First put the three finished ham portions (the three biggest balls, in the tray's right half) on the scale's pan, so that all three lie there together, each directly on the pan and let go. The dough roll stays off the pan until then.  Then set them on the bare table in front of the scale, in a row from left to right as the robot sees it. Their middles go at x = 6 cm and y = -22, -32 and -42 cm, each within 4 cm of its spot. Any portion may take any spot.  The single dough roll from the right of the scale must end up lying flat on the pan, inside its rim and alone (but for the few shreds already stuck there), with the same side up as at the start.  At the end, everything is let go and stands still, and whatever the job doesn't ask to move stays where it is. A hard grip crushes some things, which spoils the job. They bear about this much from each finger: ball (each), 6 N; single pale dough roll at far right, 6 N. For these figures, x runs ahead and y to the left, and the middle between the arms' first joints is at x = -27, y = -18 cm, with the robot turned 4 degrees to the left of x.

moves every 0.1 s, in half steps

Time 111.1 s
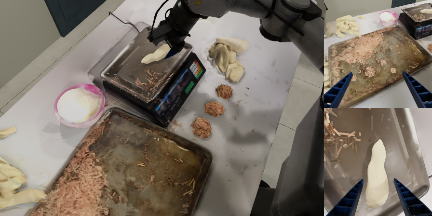C559 R501660412461592509443469576062e591605395 L499627231449559563577500563101e582625175

R500448500500500500539e497460490
R501440506503500501539
R501438502500500500525
R500438500500500500506
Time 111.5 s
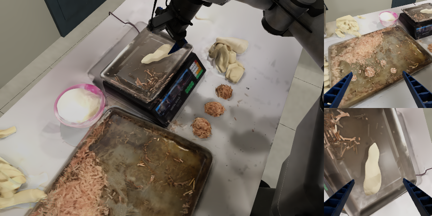C559 R501649413461592509443468576100e590598393 L499627231449559563577500563101e582625175

R498462496
R498486496
Re498490496
hold
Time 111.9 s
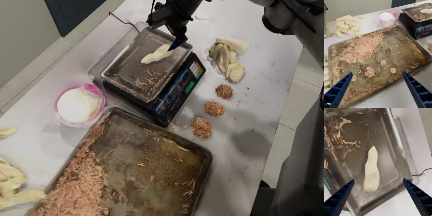C559 R501645412460591509443468576100e589596391 L499627231449559563577500563101e582625175

R502500504
hold
hold
hold
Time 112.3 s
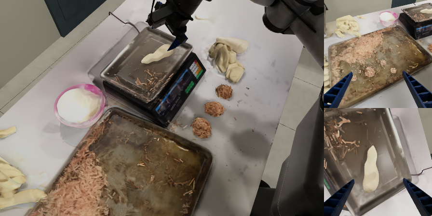C559 R501645412460591509443468576100e589595391 L499627231449559563577500563101e582625175

hold
hold
hold
hold
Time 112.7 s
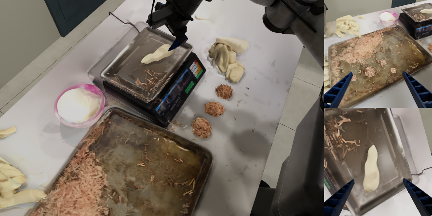C559 R501645412461591509443468576100e589595391 L499627231449559563577500563101e582625175

hold
hold
hold
hold
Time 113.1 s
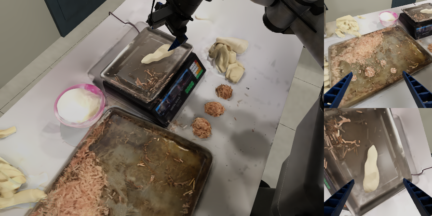C559 R501645412461591509443468576100e589595391 L499627231449559563577500563101e582625175

hold
hold
hold
hold
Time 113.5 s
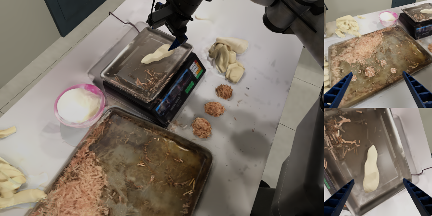C559 R501645412460591509443468576100e589595391 L499627231449559563577500563101e582625175

hold
hold
hold
hold
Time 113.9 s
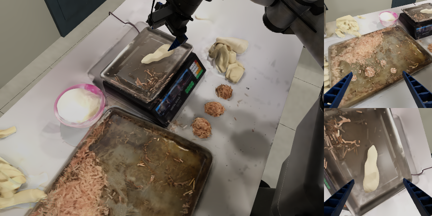C559 R501645412460591509443468576100e589595391 L499627231449559563577500563101e582625175

done
